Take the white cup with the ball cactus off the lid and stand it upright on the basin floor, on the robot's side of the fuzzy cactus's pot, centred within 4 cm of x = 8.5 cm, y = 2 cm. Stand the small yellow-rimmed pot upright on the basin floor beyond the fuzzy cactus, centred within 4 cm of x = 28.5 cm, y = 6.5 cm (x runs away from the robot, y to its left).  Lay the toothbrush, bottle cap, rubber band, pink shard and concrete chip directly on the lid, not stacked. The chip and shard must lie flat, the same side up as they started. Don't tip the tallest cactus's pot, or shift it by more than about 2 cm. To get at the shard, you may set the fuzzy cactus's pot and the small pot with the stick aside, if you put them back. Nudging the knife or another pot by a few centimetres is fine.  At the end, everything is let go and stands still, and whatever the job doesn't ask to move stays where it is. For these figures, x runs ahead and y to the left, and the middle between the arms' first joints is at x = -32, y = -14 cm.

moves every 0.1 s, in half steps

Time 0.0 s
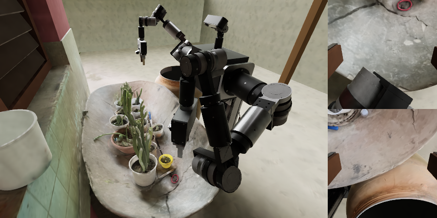C534 R461611575497600498470501595074e483539657 L521613351503600500537499593074e549609321

R502502484500496500500 L514492503505490498500
R501504467499494502500 L528482506511480498500
R504508431499488504500 L558464510523462496500e573452428
R507512403499482504500 L582448515532444493500e605442408
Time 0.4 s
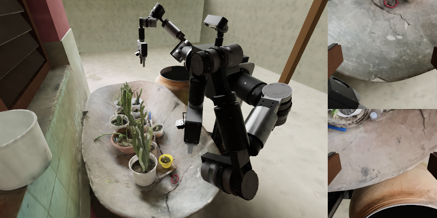C534 R462612564496600497463501593074e480536649 L530607354505599515515484598074e559604312

R509516386499478504500e466460400 L594440511533436491500
R509516380499476504500e469462391 L598438512535434491500
R509516380500476506500 L598438512537432492500
R510516378498476506500 L598440512537432492500e651482446
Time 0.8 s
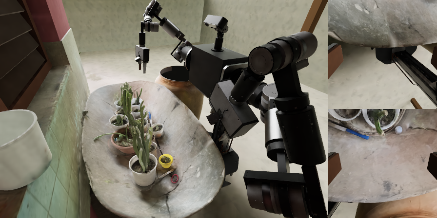C534 R463615538493600494448501585074e472530626 L551593357496590543465459584074e589595297

R512518379499476504500 L598440512538434490500e663488461
R510518378499476504500 L595442515538434490500
R514520378498476506500 L572460518533436491500
R520522380498476506500 L552476521533438491500
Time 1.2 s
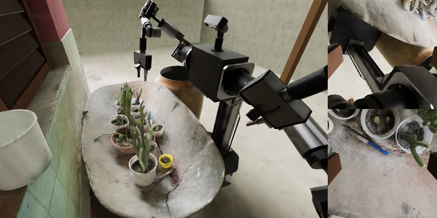C534 R466619512490599491434500575074e467531602 L568582361475576560431443544074e625590293

R533530384494472506491 L518510534505480485489
R543536388487470508491 L489538554478514477489e617280559
R552542398487468508484 L457570561466524475484e459324543
R559546402487466508487 L428596580463542474487e369320538
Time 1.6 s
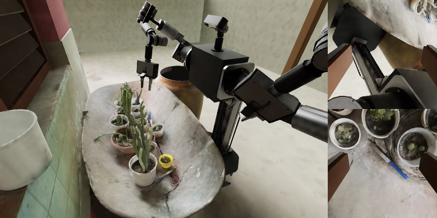C534 R475627488488597479418502558058e466534584 L564588369486584552427455552056e643560303

R561546403484468509483e505516427 L414614592460552469484e316296561
R561548403484468509487e508518426 L415614588462552469487e287320583
R560548405484468509483 L428596570466542475484
R562548403485468507487 L430586564468538478488
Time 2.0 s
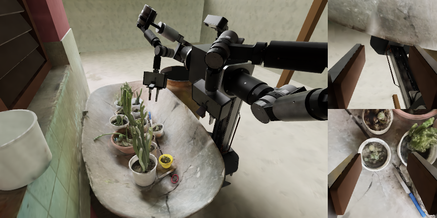C534 R488636467488592464407502536037e466540568 L547609386517595527446486583034e604528320

R556552403485468507483 L437576558471534479486
R551554401484466509486 L443568552474530482490e334492595
R534560400481478512492 L462546535483520489493e386514557
R520564397478490513500 L479530524492512493500
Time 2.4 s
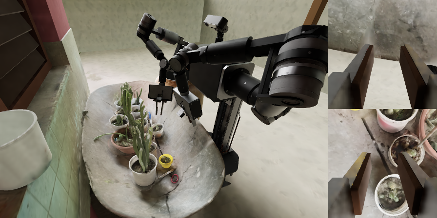C534 R496648444489585449402498518022e467552552 L536621395530595508462505592021e574523337

R509568399479492512500 L490514511497506497500
R502570399479494512500e492620440 L499504504
R500564413480496510500e492626452 Le493518483
R502556424483496507500 Le492522480
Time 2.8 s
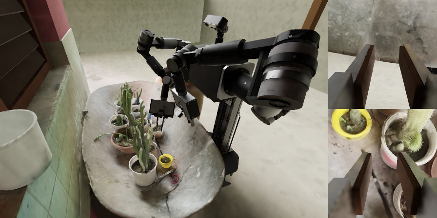C534 R496661424484575435401492514021e467573540 L535622396531595506463506593020e571525338

R499538449489498507500
R502524471492498504500e497566490
R501510485e494546500
R501504496 Le494516487
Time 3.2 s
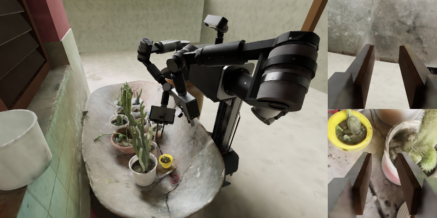C534 R496666418483571432401490513021e467584537 L535622396531595506463506593020e570526337

Le496514488
hold
hold
hold
R496512494
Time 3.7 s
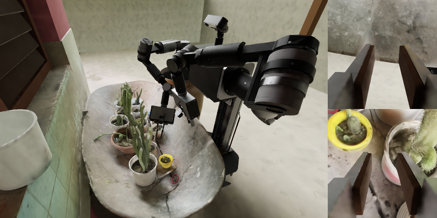C534 R496666418483571431401490513021e467585537 L536622396531595506463506593020e570527336

R492524487
R488538481
R484546475e505568493
R488540474e506572494
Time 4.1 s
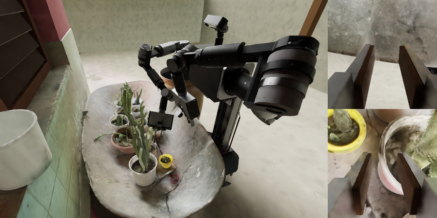C534 R493674413483571431401489513021e468594535 L536622396531595506463506593020e570527336

R494532475
R496528475
R496528477
R497522480e513550494
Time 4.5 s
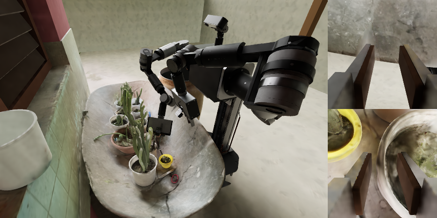C534 R492679408483571431401490513021e471601533 L536622396531595506463506593020e570527336

R498518482e511554498
R499512491501502498479
R501504498500500500479
R500500500500500500492
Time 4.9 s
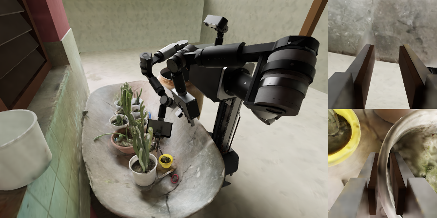C534 R491681406483571432401490513009e472607533 L536622396531595506463506593020e570527336

R500500500500500500492
R500500500500500500492
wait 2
R500490500
R500478500
R498460499
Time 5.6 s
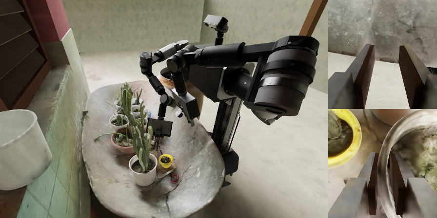C534 R492678407483571432401490514009e472605533 L536622396531595506463506593020e570527336

R498450499e494492506
R499460497e495504507
R503474499
R500488500
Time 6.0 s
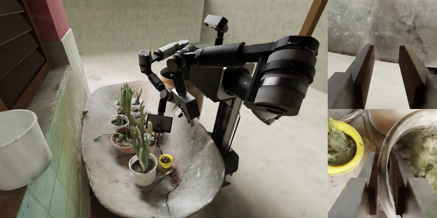C534 R492671407483571432401490514009e471604534 L535622396531595506463506593020e570527336

R498496499
hold
hold
R510486508
R518474515
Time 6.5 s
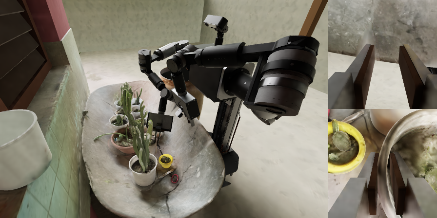C534 R493669408483571432401490513009e470602534 L535622396531595506463506593020e570528336

R536460534
R553452553500496500492e479486522
R560466569500490500492e473498535 L493514502497504503500e482518496
R559486577498488499492 L483528505494510504500e470522502
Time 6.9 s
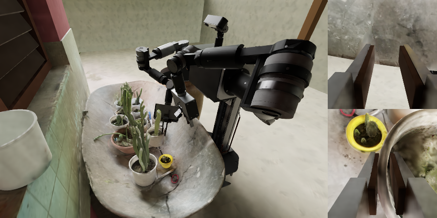C534 R504662420487571431401490509009e465600540 L534624397530595504465507593020e567529337

R540496589500486500492 L467562514490522509500
R524500598500484500492 L453588519486532514500
R505502599500484500492 L448600520484536515500
R493504602500484500492 L446606521483538517500
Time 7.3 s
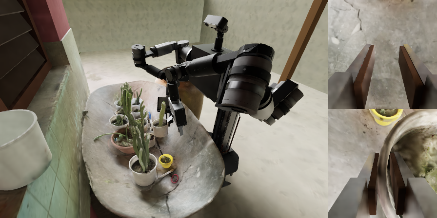C534 R509662441495571430401490496009e456599554 L523643401517598489486514598020e553534347

R488504598500486500492 L445608523483540517500
R488504591500488500492 L445608523482538515500
R490502562500492500492 L453596519484534514500
R493500538500494500492 L458582517487530512500
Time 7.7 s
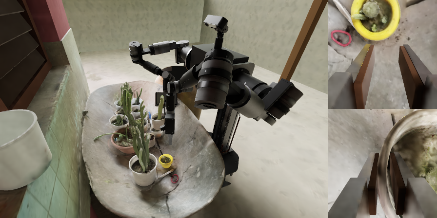C534 R507663457501571430401490488009e450597570 L511664405500597475511525596020e540541362

R496500518e495476515 L473556511490520509500
R497500503e500474500 L485534507494512504500
L495516502
L500504500
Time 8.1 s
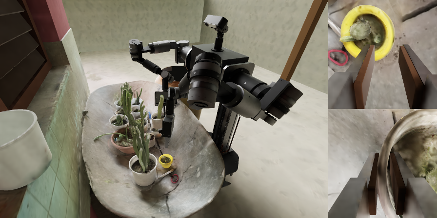C534 R507663458502571430401490487009e449594571 L508670406495596471517529594020e535544368

hold
hold
L501514498
L499530496
L501548492
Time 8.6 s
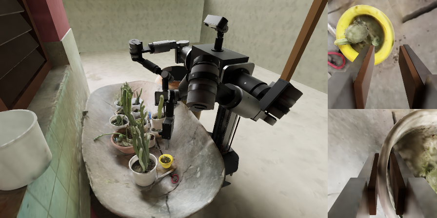C534 R507663458502571430401490487009e449594571 L508675406495596471517529594020e534547368

L502560488
L502550488
L502538490e487536489
L500528494e490534486
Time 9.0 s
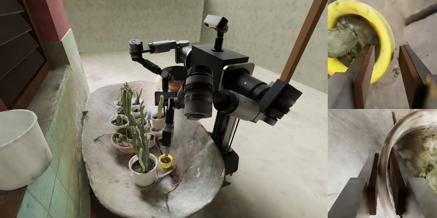C534 R507663458502571430401490487009e449594571 L508684404495596471517529594020e531554368

L500524494
L499514496500498500480
L501504498500498500480
L500500500500500500493
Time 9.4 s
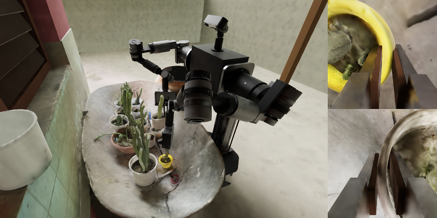C534 R507663458502571430401490487009e449594571 L508687403495596471517529594007e530556366

L500500500500500500493
L500500500500500500493
L500484500
L500466500
L500464500
L500468500
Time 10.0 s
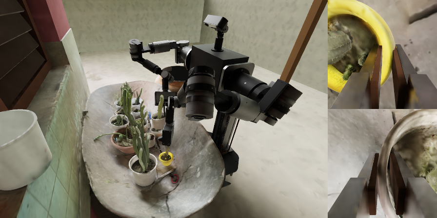C534 R507663458502571430401490487009e449594571 L508681403495596471516529594007e532553365

L498482499e505498487
L497494501e500508489
hold
hold
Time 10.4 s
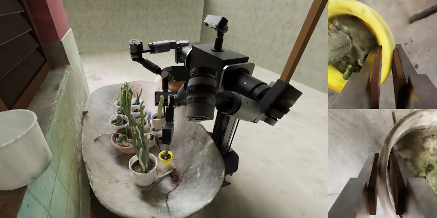C534 R507663458502571430401490487009e449594571 L508679403495596471517529594007e532553364

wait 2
L491500512500510500493
L480498525500520500493
L459498543500538500493
L439498557500556500493
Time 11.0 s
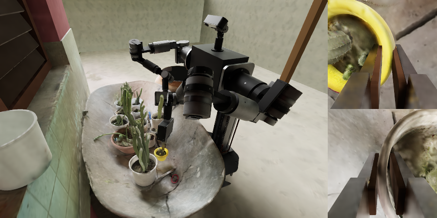C534 R507663458502571430401490487009e449594571 L501679410489596473538529588007e531554367

L424498541500556500493
L414498520500550500493e491528490
L411500493500544500493e496532469
L412502473500542500493
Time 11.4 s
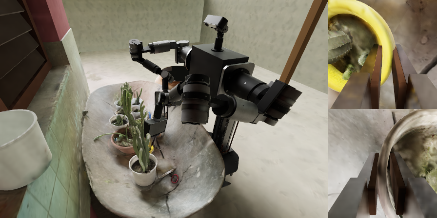C534 R507663458502571430401490487009e449594571 L483678412480596479568529567007e529560365

L419504460500530500493
L427506455502518501493
L440510459502512501493
L450512463500510500493
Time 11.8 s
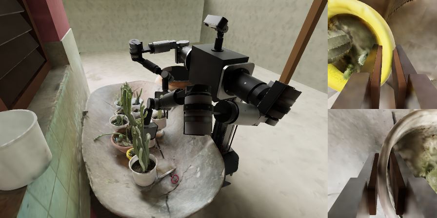C534 R507663458502571430401490487009e449594571 L468680403476596483577529556007e529564359

L468520476500506500493
L485526488
L495524496
L499522497
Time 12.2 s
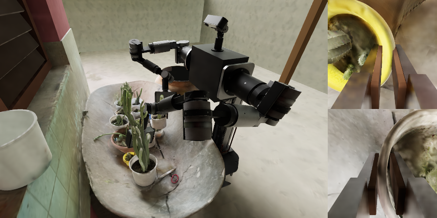C534 R507663458502571430401490487009e449594571 L465685401476596483578529555007e529568358

L498514499
hold
hold
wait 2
L500500500500502500514
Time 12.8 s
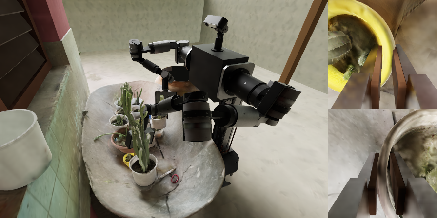C534 R507663458502571430401490487009e449594571 L464686401476596483578529555010e528569359

L500500500500502500513
L500500500500500500506
hold
hold
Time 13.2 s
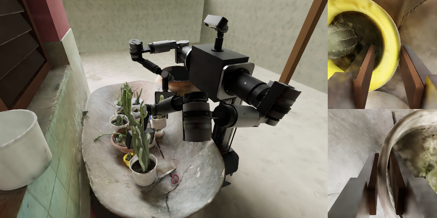C534 R507663458502571430401490487009e449594571 L464686401476596483578529555020e528569359

hold
L506482502
L511462506
L522460527
L537464545
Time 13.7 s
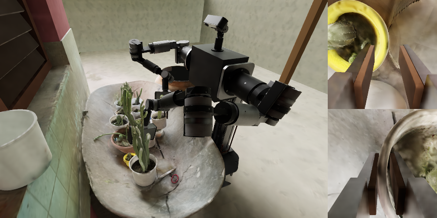C534 R507663458502571430401490487009e449594571 L468679405476596483578529555020e530565358

L543488558510500502493
L543512564523502502493
L530524547542504500494
L515526529557504501500
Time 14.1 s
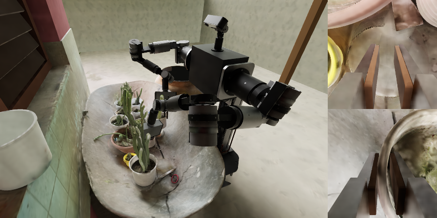C534 R507663458502571430401490487009e449594571 L475681417475596508579516559012e533568350

L509520512542500502500
L508514503523500500500
L504506501511500500500
hold
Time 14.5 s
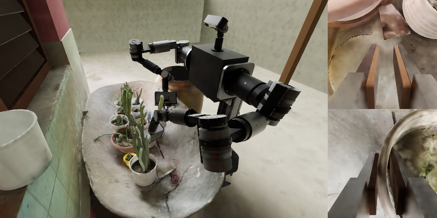C534 R507663458502571430401490487009e449594571 L476684418474594523579507560011e538576338

hold
hold
L493510512
L486520522
L480532533
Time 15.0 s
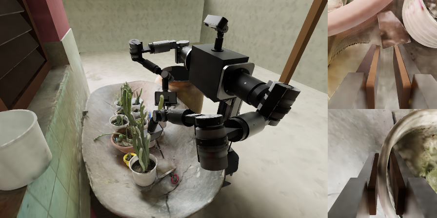C534 R507663458502571430401490487009e449594571 L474687421474594523579507561011e535578341

L477538541
L481536534501500498495
L487530523501500498495
L491524514
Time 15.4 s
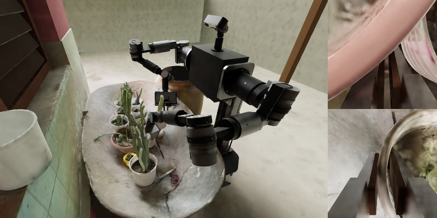C534 R507663458502571430401490487009e449594571 L471693427475594523579506561003e531583348

L494520506
L497510503
hold
hold
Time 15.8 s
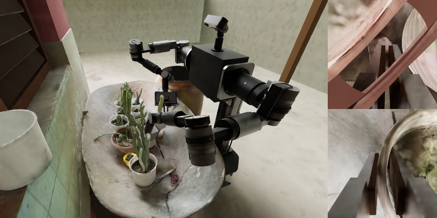C534 R507663458502571430401490487009e449594571 L470695428475594523579506561002e530584349

hold
L500502500
L500504500
hold
L499504502
L499504502
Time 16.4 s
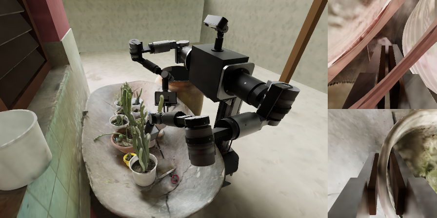C534 R507663458502571430401490487009e449594571 L470696428475594523579506560002e530585349

L500504500
L500500500
hold
hold
L500498500
L501496498
hold
hold
hold
hold
hold
L500502500
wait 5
L500502500
hold
hold
hold
hold
L500502500
L503502499
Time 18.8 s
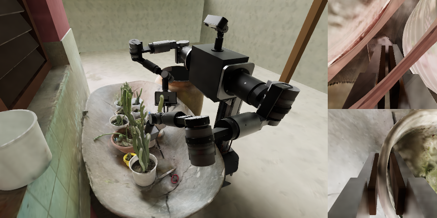C534 R507663458502571430401490487009e449594571 L470696428475594524579506561002e530585348

L510500489
L519500481
L525498473
L529498468
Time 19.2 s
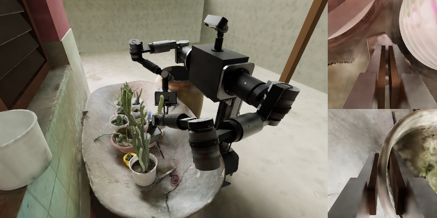C534 R507663458502571430401490487009e449594571 L474696424475594524580506560002e533584344

L531498467
L531498467
L525500473
L521500478
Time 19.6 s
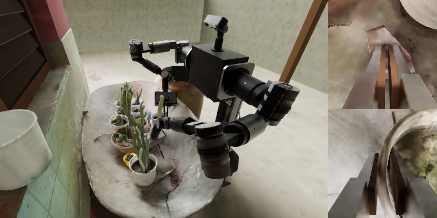C534 R507663458502571430401490487009e449594571 L479695418474594524579506560002e536583338

L513492488498500499505
L504484495498498499505
L500484500489486490520
L502488501479476482519
